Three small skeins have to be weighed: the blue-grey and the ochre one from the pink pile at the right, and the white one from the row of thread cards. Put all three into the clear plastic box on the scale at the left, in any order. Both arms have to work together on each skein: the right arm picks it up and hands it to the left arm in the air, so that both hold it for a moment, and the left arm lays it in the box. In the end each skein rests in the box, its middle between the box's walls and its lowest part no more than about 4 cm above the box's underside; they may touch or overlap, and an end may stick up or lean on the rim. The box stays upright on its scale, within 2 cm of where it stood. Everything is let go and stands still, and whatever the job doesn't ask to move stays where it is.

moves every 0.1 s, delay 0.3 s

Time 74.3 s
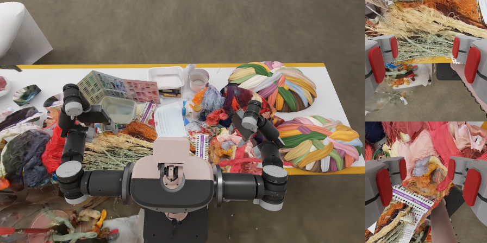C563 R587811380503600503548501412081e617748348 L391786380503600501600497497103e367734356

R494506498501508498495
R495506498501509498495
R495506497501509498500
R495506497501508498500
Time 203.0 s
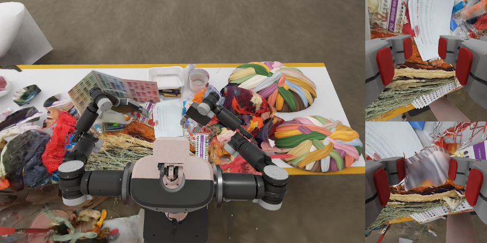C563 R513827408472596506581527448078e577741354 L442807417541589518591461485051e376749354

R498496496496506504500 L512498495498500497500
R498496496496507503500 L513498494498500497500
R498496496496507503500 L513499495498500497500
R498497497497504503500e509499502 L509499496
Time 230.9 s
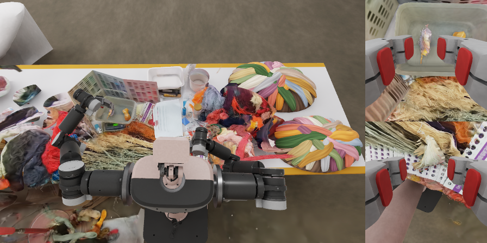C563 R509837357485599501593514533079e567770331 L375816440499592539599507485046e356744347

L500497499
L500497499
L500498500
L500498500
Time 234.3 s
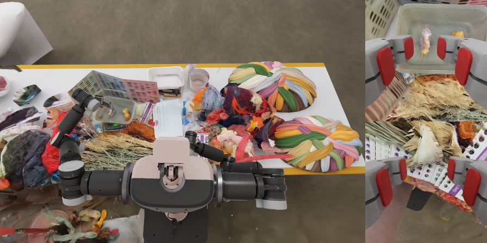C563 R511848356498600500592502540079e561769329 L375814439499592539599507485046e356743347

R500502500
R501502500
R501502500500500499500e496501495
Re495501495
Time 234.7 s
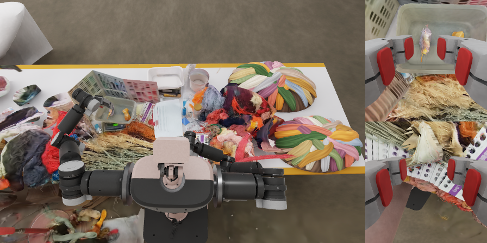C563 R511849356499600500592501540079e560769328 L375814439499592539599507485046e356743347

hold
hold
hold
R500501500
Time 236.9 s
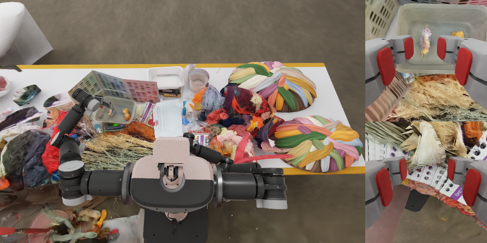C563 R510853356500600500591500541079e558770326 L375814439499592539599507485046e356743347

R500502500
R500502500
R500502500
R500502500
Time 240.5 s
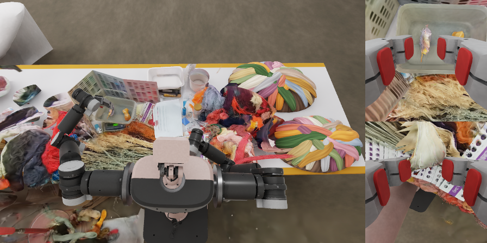C563 R510843358490600501591509539047e560772325 L375814439499592539599507485046e356743347

R498494503499502503500 L511498496499501497500
R497493504499502504500 L513497495498501497500
R497493504499502504500e510500508 L512497495499500497500
R498494504499502504500e512500510 L513497495499500497500
R499494505499502504500 L513498495498500497500
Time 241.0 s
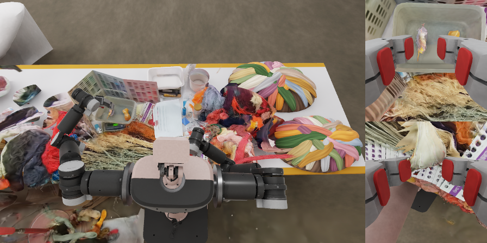C563 R510842358488599500592511538047e561772325 L377813437501593538599505485046e356743347

R499493504499503504500 L514497495498500497500
R499494503499502503500 L510498496
R498495503499502503500e510500507 L509498497499500498500
R498494504499502504500e512500508 L511498496499500497500
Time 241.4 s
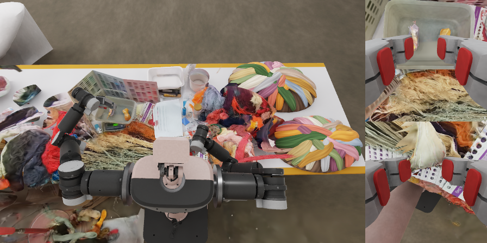C563 R509839360482598499592517535047e564772328 L382812435505593536599500485046e357742348

R499494506499502504500 L513497495499500497500
R498493505499503504500 L513497495498500497500
R498493504499502504500 L513497495498500497500
R498493504499502504500e512500506 L513497495499500497500
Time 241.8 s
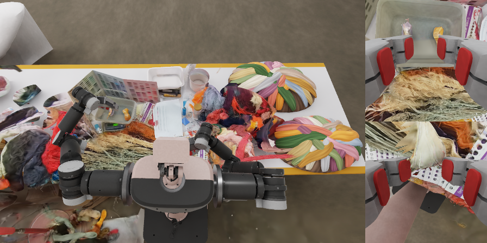C563 R508836361476597497592524531047e568772330 L387811433509594534599496485046e358742349

R497493504499503504500e513500508 L513498494499500497500
R499496504500502503500 L510498496
R498495504499502503500 L510498497499501498500
R496494505499502504500 L512498496498501497500
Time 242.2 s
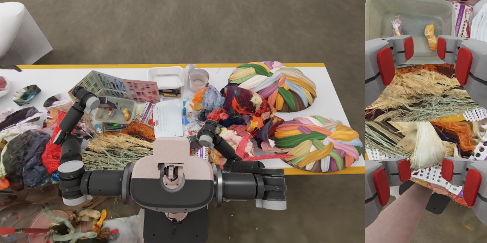C563 R507833363470595497591530528047e570772331 L393809430513594532598491485046e359742349

R495493506499502504500 L513497495498500497500
R496493505499502504500e511498507 L512497495499500497500
R496493505499502504500e513498508 L513497495499500497500
R498494506499503504500 L513498494498500497500
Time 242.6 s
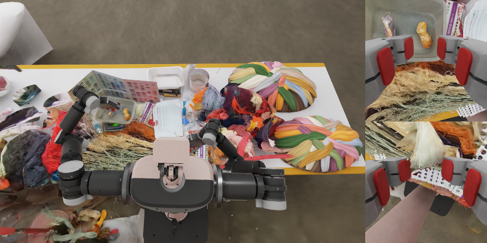C563 R506831365465594497591535524047e573772332 L398809428517594529598487485046e360742350

R496493506499503504500 L513498495498500497500
R497495504499502503500 L510498497
R495495504499502503500 L510498496499500498505
R493494506499502504500e510497506 L512497495499500497505
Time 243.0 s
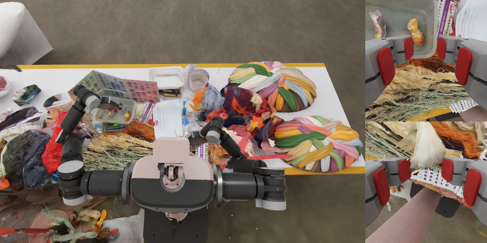C563 R504828367459591497589541521047e576771334 L403808426521594527597483485046e361742350

R493494507499502504500e512497507 L513497495499500496500
R495494508499502503500 L513497495498501497500
R493493507499503504500 L513498495498500497500
R493493506499503504500 L513497495499500497500
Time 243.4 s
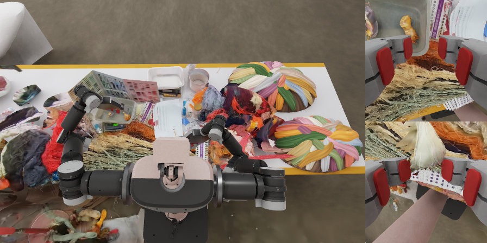C563 R501825369454589497587546518047e578771335 L408806424525593526597478485051e362742351

R494494506499502504500 L513497495499500497500
R495495505499502503500e508498504 L510498496
R494495505499502503500e508498504 L510498496499500498500
R494495507499502504500 L512498495498501497500
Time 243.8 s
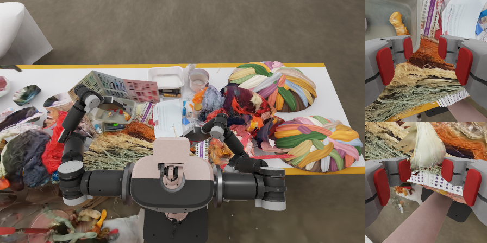C563 R499823371450586497585550514047e579770336 L412806422528593524596475486051e363742351

R492494507499502504500 L513498495498501497500
R492493507499502504500 L513497495498500497500
R492493507499502504500 L513497495498500497500
R492493507499503504500 L513497495499500497500
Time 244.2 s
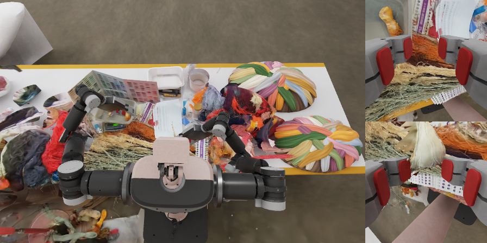C563 R496821374445583498583555511047e581770336 L417805420532592521595471486051e364742352

R492493507499503504500 L513498495499500497500
R494495506499502503500e506498503 L509498496
R494495506499502503500e507498504 L510498496499500498500
R494495507499502504500 L512498495498500497500
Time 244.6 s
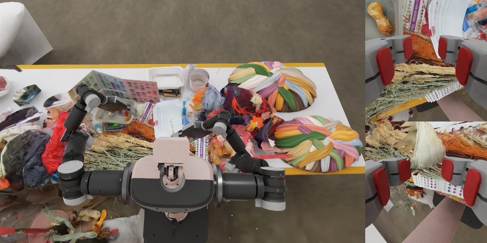C563 R493818377440580499580560507047e581770337 L422804418536591519593466487051e365743352

R493494507499502504500 L513498495498500496500
R492494507499502504500 L513498495499500497500
R492493507499502504500 L513498494499500497500
R492493507499503504500 L513497494498500497500
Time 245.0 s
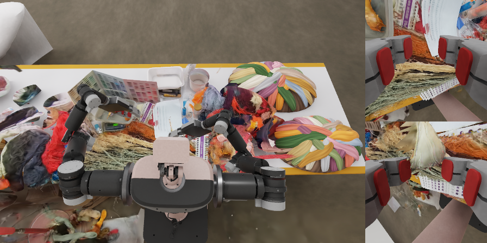C563 R489815380435576500576565503047e582769337 L428803415540590517592462487051e366743353

R492493507499503504500 L513497495498500497500
R494495505499502503500 L510499496
R497498502 L509499496499500498500
Re506498503 L512497495498501497500
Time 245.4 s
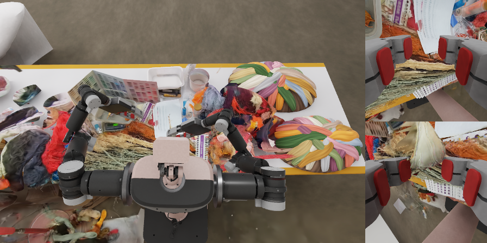C563 R486812383431573501573569501047e582769337 L432802413543589515590458488051e367744353

Re507498504 L513497495498501497500
R502501501 L513498495499500497500
L513498495499500497500
L513498494498500497500
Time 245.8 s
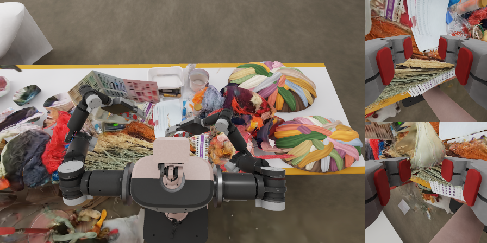C563 R485811384429571501571571498047e583769337 L437801411546588512589455489051e369745353

L513497494498500497500
L510498496
L510498496499500498500
L512498495499500497500
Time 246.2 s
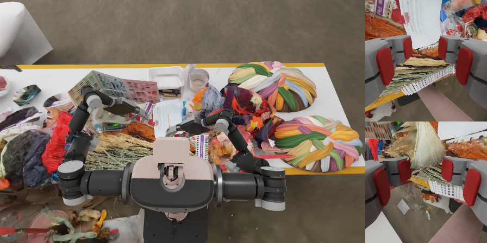C563 R485811384430571501571571498047e583769337 L442800408550586510587451490051e370746353

L513498495498500496500
L513498495498500497500
L513497495499500497500
L513497494499500497500
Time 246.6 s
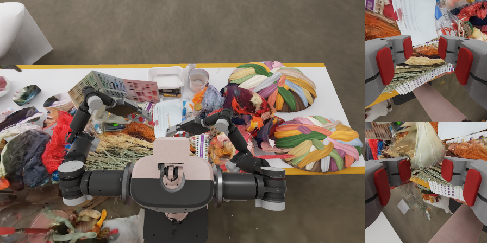C563 R485811384430571501571571498047e583769337 L447799406553584509585448491051e371747353

L513498494498500497500
L510499496
L510499496499501498505
L512498495498501497505
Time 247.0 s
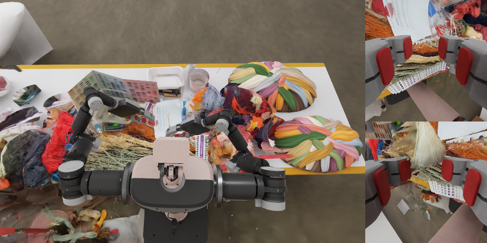C563 R485811384430571501571571498047e584769337 L452798404557582507582444492051e372749353

L513497495498500497500
L513497495499500497500
L512498494499500497500
L512498494498500497500
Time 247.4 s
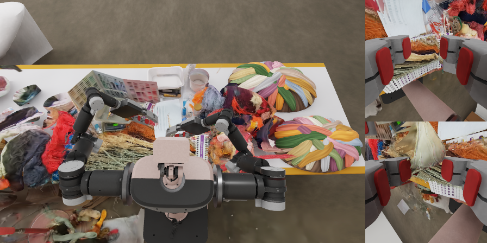C563 R485811384430571501571571498047e584769337 L457797402560580505580441493056e374749353

L512498495498500497500
L510498496
L509498496499500498500
L509498496
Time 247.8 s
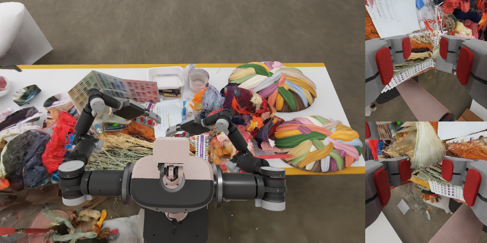C563 R485811384430571501571571498047e584769337 L462796400563577503578437494057e376751352

L508499496499500498500
L508499497
L507499497499500498500
L506499497
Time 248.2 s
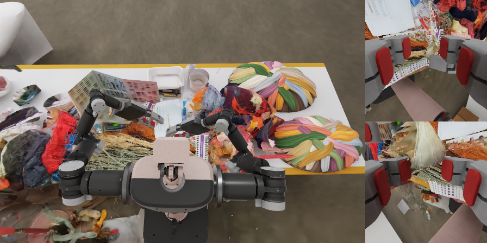C563 R485811384430571501571571498047e584769337 L466795398566576502575435496057e377752352

L505500498499500499500
L505499498
L505499498499500499500
L505499498
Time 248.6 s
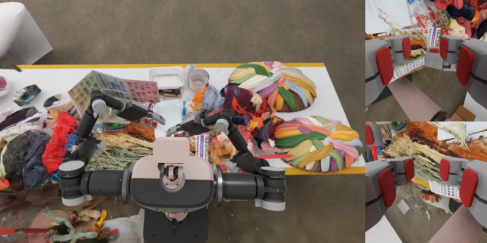C563 R485811384430571501571571498047e584769337 L468795397567574501574433496057e378753352

L504499499500500499500
L503500499
L503500499499500499500
L503499498
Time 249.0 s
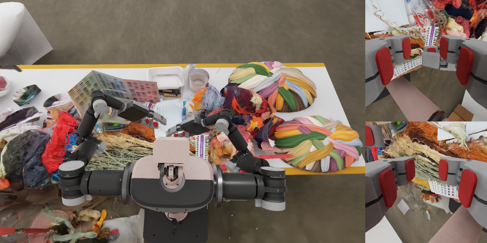C563 R485811384430571501571571498046e584769337 L470794396568573500573432497057e378754352

L502499499
L502500499
L502500499500500499500
L502500499
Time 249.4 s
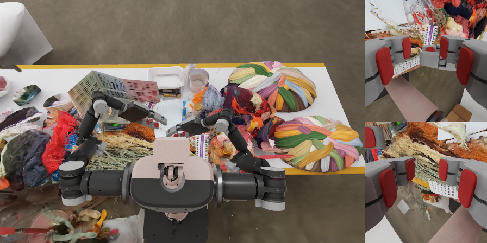C563 R485811384430571501571571498047e584769337 L471794395569573500573431498057e379754352

L502500499
L503499499
L503500499500501499500
L502500499
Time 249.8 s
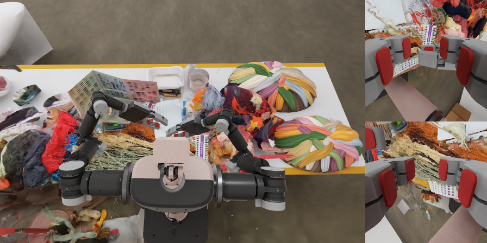C563 R485811384430571501571571498046e584769337 L472794395569572500572431498057e379755351

L502500499
L502499499499500499500
hold
hold
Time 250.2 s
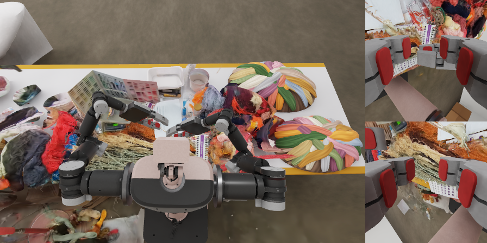C563 R485811384430571501571571498046e584769337 L473794395570571499571430497057e379755351

hold
hold
hold
R500505502507497498500
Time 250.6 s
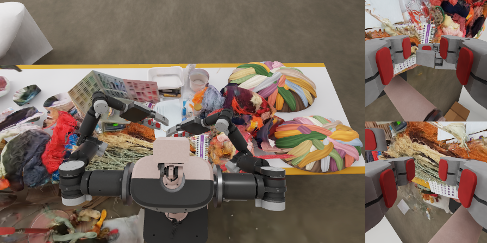C563 R485811384430571501571571498046e584770337 L474794394570571498571430498057e379755351

R500510505513494496500
R500511505515493496500
R501511506516493496500
R501512505515493495506
R500512504515493495506
R500512505516493496500
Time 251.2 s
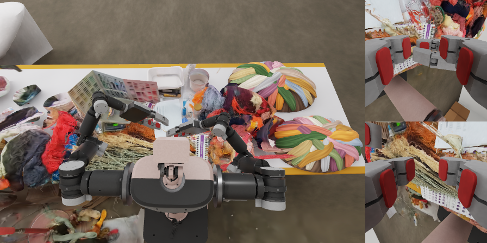C563 R485815387433574511574564520046e585772335 L474794394570571498571430498057e379755351

R501512505516493496500
R501512504515493495500
R501512504514493495500e496513481
R501508502509496498500e491512481
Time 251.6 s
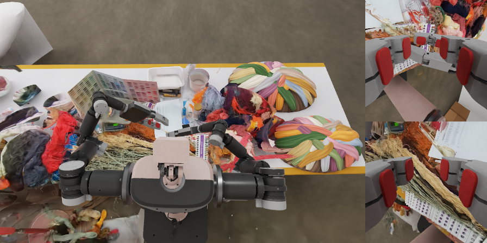C563 R486820389437575522575551541052e586775331 L474794394570571498571430498057e379755351

R499506501507497499505
R500507503510496497505
R501508503510496497500
R500508502509496497500e500508486
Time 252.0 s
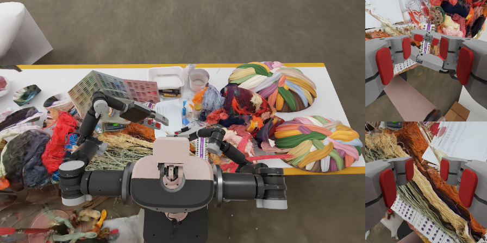C563 R486824392439573530574539554056e586780325 L474794394570571498571430498057e379755351

R501508503509496497500e499507486
R499506502508497498500
R500506501506497498500
R500505501506497498500
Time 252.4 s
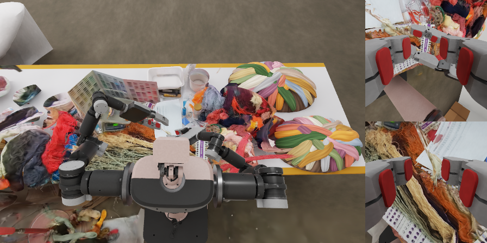C563 R486826393440571537572527564057e588782321 L474794394570571498571429498057e379755351

R501504502506497498500
R501505501505497498500
R501505502505498499500
R500504501505498499500
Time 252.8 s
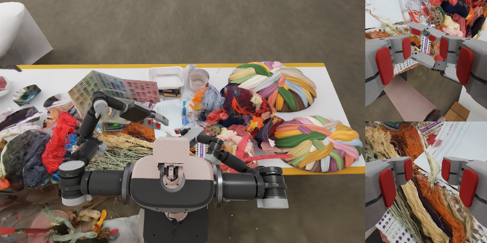C563 R486828394441569541570520568057e589784318 L474794394570571498571429498057e379755351

R500504500504498498500
R500503501503499499500
R500502501502499499505
R501503501503499499505
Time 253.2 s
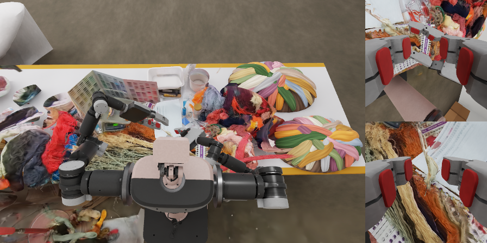C563 R486829394441568544568513572057e591785316 L474794394570571498571429498057e379755351

R500502501503499499500
R500503500503498499500
R500502501503498499500
R501503501503499499500
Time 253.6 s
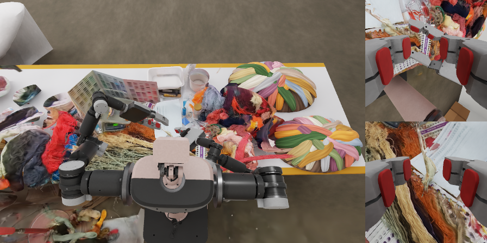C563 R486831395441567546568509573063e591785314 L474794394570571498571429498057e379755351

R500502501503499499500
R500503500503499499500e507499501
R500503501503498499500e507499502
R501503501503498499500
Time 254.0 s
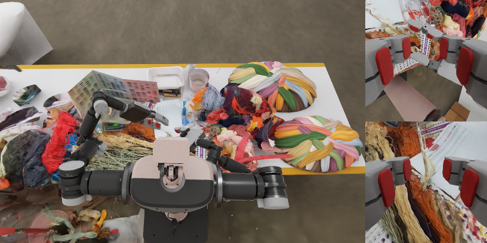C563 R486831396441565548566505575062e593785313 L474794394570571498571429498057e379755351

R501502501
hold
hold
hold
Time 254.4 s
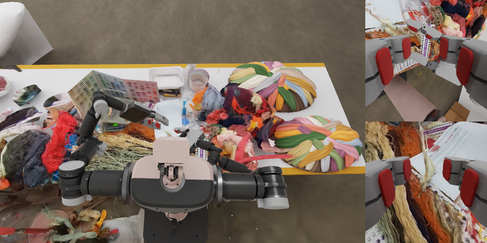C563 R485832395441564549564502577062e594786313 L474794394570571498571429498057e379755351

hold
R497504504501500500500
R495508507
R495510508
R494510509
R494510509501500499500
